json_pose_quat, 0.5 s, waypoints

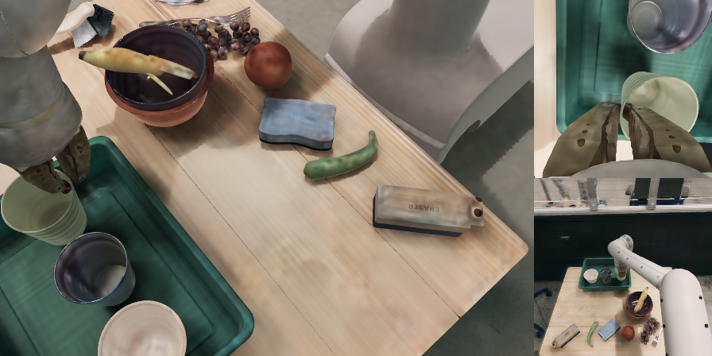R 745 -34 99, 13 2 -99, 98 12 13, 7. Camera 731 315 597, -30 -34 -89, -74 67 0
{"arm": {"position": [0.745, -0.034, 0.099], "rotation": [0.043, 0.663, 0.746, 0.049], "gripper": 0.007}}

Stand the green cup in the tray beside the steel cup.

{"arm": {"position": [0.745, -0.035, 0.087], "rotation": [0.042, 0.663, 0.746, 0.048], "gripper": 0.000}}
